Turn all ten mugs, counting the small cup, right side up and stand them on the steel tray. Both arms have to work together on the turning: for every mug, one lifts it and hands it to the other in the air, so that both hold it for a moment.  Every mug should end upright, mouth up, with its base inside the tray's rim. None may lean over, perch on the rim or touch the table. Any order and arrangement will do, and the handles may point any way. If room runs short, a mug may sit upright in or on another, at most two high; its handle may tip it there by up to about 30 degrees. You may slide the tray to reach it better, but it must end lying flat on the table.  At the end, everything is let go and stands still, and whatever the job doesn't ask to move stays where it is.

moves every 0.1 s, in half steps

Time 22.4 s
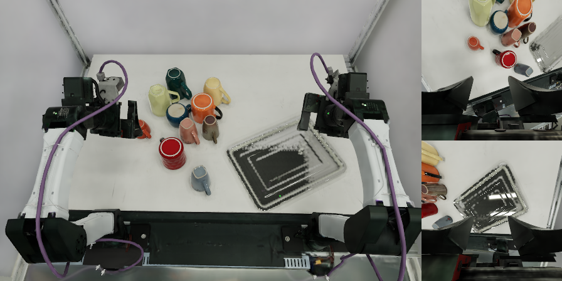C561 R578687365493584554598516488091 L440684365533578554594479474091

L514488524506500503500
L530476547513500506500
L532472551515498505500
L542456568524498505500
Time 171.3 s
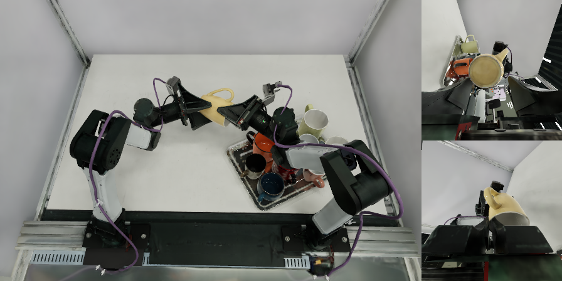C561 R509680381424494564516595528007 L501686384595490529493401488091

R558502531489500474495 L432544475479500528500
R542500524491500473495 L446548476478500529500
R540494525490500467495 L445560486474496539491
R542504520484500461495 L446576495469490546491
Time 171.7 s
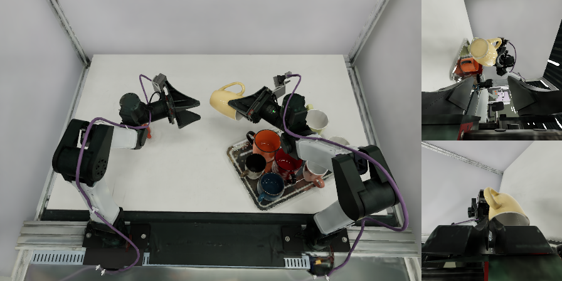C561 R517680387426507567527594520007 L492685384594500534504401488086

R550514517475502454495 L436586494464486554493
R560518518472508449495 L428582491465486560500
R562532510469508447495 L427578494466486561500
R557548502466506446495 L428582491466488564500
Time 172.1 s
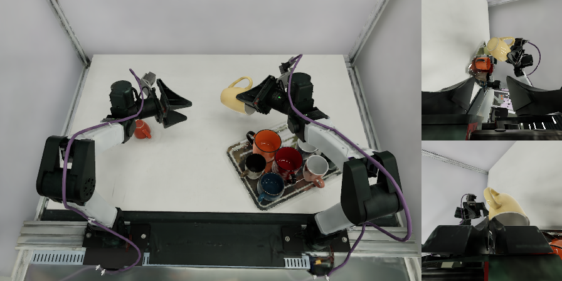C561 R524680392432530567546588507007 L482688387587524542529404495083

R557554494463504445495 L428594484461490564500
R557556494462502443495 L427602478460492565500
R555560495462500443495 L425596475460492565500
R553564495460500444495 L423588471461494564500
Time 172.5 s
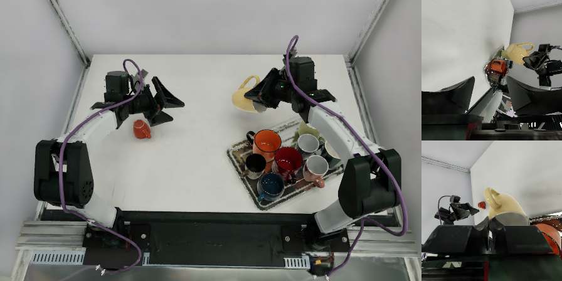C561 R530681395444553563565576494007 L473694390574550545554416505083

R551568488459500445495 L420582470460496565500
R549566485459498445495 L416582468459496564500
R551560484459498445495 L417580465457496565500
R550556482459496445495 L415576462457496565500
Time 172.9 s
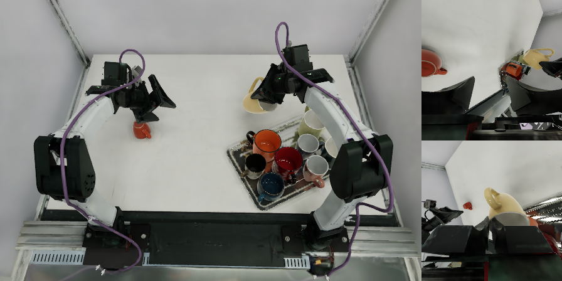C561 R536686398459573555580558482007 L463699392554572544575436513083

R554554478457498446495 L417570461458496562500
R553554471454496446495 L417566461458498562500
R553558464452496447495 L416562459458498562500
R553562460451496445495 L417556461458498562500
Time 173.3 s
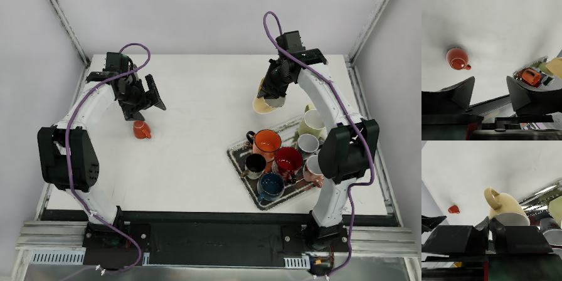C561 R541689400474585545588540475007 L453703394533586539588457520083

R553570455452498447495 L418552460459496561500
R553570452455498450495 L426548457459498557500
R549564453460498456495 L439546455461498548500
R543554454467498464495 L453546456466500536500
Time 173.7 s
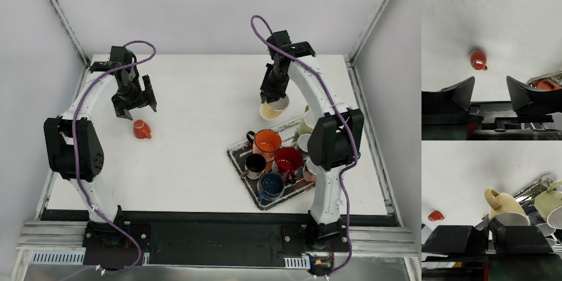C561 R546697400492594532593519469007 L443706396509594532595482526083

R537544460473498470495 L463546457470500527500
R530536464477498476495 L471542459474500520500
R527534468478496478495 L477540465477500516500
R526534469479496480495 L481538467478500513500
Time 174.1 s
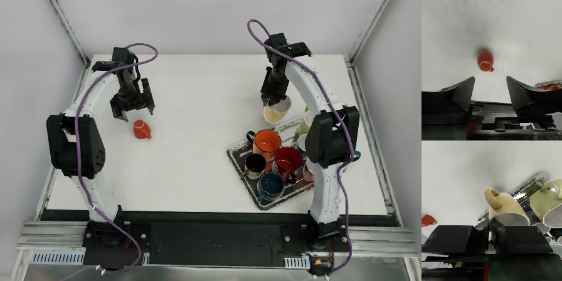C561 R548701400499596528594510467007 L439709395499596528596492528083

R525534467479498480495 L482540469478500513500
R525534467479498480495 L481542472478500513500
R522530466480498482495 L485536470478500510500
R521526465481496483495 L489530469482500508500
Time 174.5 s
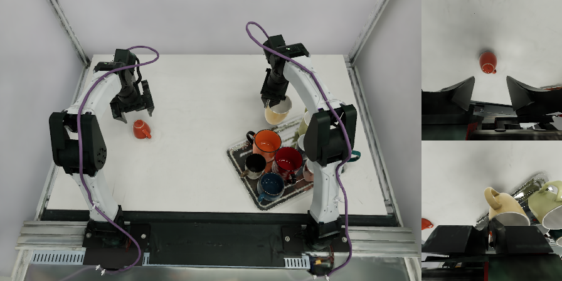C561 R549704400502596527594507466007 L438712395496596526596496529083

R518520464482496485495 L492524470482500506500
R516518465482496485495 L493522469482500506500
R516518465483496487495 L493522469482500506500
R516518465481496488495 L493522469482500506500
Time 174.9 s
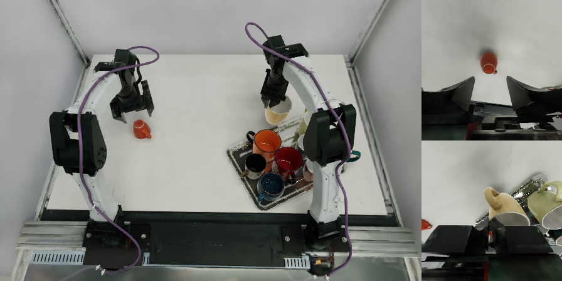C561 R550704400504597526594506466007 L437712395495597525596497529083

R516516465481496488495 L494520471484500505500
R514514469485496490495 L495516473486500504500
R512508477489498493495 L498510478489502502500
R505500485494498497495 L501506486494502501500
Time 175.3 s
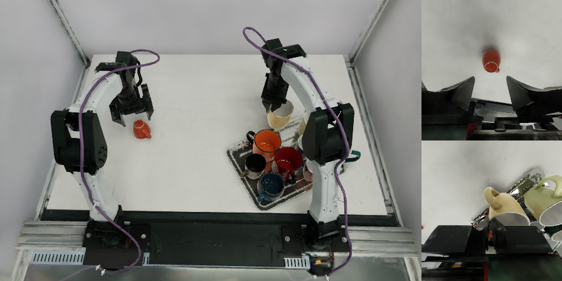C561 R551706397508598520594499467007 L436714393493598520596501529083

R504500491 L501506490
R501498497 L501506495
L501506497
L501506497
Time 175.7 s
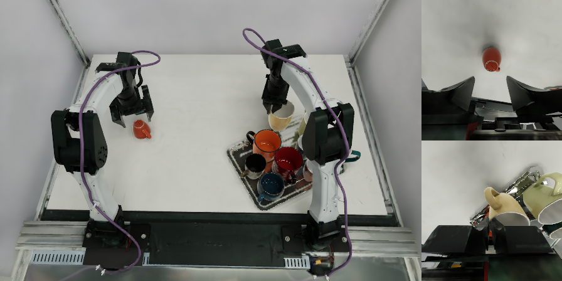C561 R552706395508598518595498468007 L436714392493598519596501529083

hold
hold
hold
L500498504
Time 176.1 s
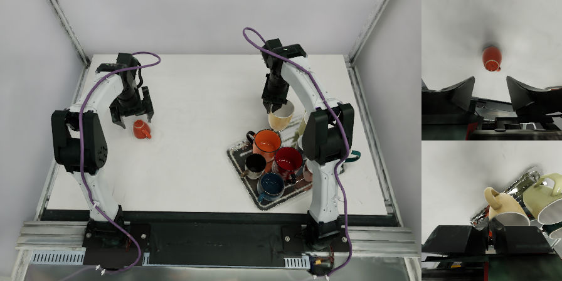C561 R551706396508598519595498468007 L436715391493598518596501529083

L500498504
L500498504
L500498504
L500498504
L500498504
L500498504
L500498504
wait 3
R506502490500496504495 L501500506508500502500
R513504479501490509495 L502502511515498505500
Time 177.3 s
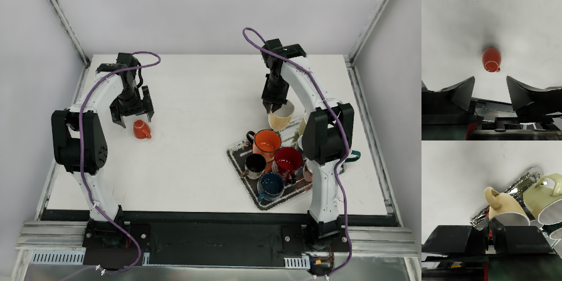C561 R551707396508598518595499468007 L437715392493598520596501528083

R518510464500486507495 L504508511523498507500
R523506452500484507495 L506506515529498506500
R524488458504484507495 L501508518528498504500
R519480466510486508495 L496514525525496504500
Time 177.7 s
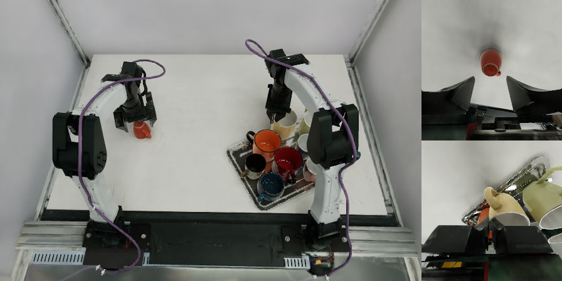C561 R555711389505599513597498474007 L437721391490596526596503527083

R516484472509488507495 L494528525516496500500
R513494471507490505495 L495538519510496497500
R508502479505494501495 L494536517508496498500
R505508485 L496538516
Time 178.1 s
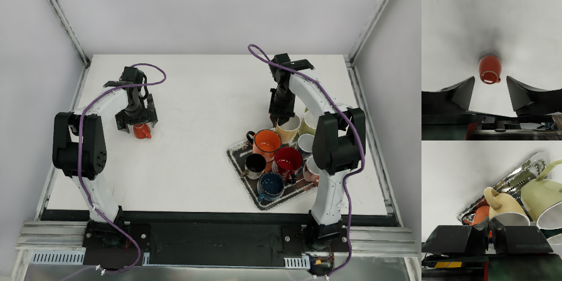C561 R556713385504599514597499478007 L437726393490595530596502527083

R502508492 L497538511
R503506494505498501495 L497534511
R503504494 L496528509
R503504494 L496524509
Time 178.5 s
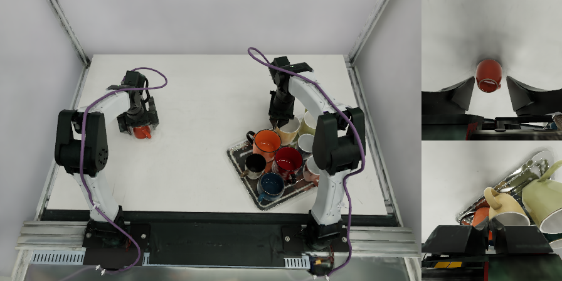C561 R556715385504599514597499478007 L437730394490595531596501527083

R502500492 L496512505
R503496489503498501495 L497502502
R504496491 L497498499499496498460
R504496491 L497498499499496498460
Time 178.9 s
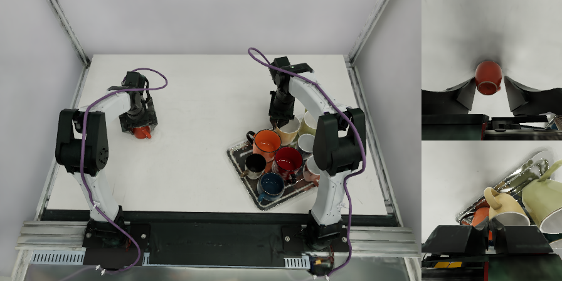C561 R556715385504599515597500478007 L437731394490595531596501527066

R502496492 L496498500499496498460
R504496491 L497498499499498498460
R504496491 L497498499499498498460
R502496492 L497498499499498498460
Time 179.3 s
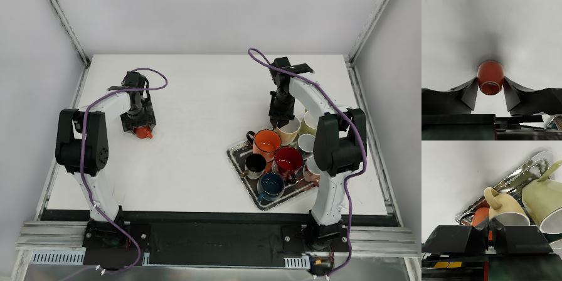C561 R557715385504599515598500478007 L437731394490595531596501527061

R502498492500500500514 L497498499
R501498495500500500514
R501498495500500500512
R500500496
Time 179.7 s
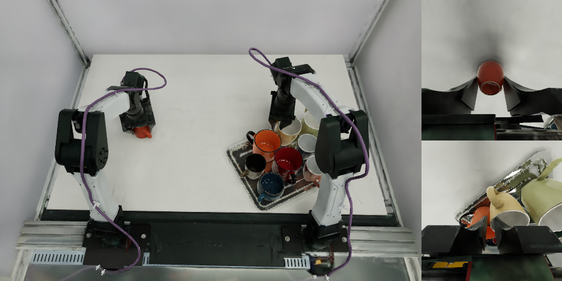C561 R557714384503599517598500479020 L437731394490595531596501527061

R501506497
R501508497
R501508497
R502470492495500499500 L501464495
R503432485492500498500 L502428492497500499490
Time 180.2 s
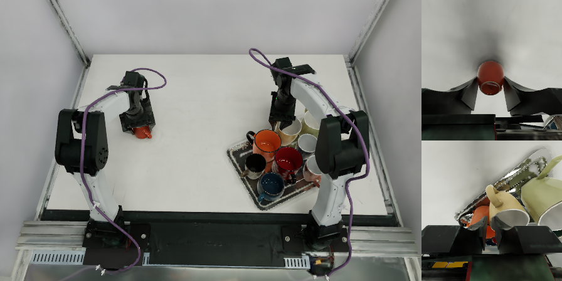C561 R557713383504599515598500479020 L437730393490595529596502527061

R488410491504496507521 L529418486490498487490
R474406499516492516521 L554416482487496478490
R470432492517490518515 L561436473487496473490
R464442493525486523500 L571450463481494467490
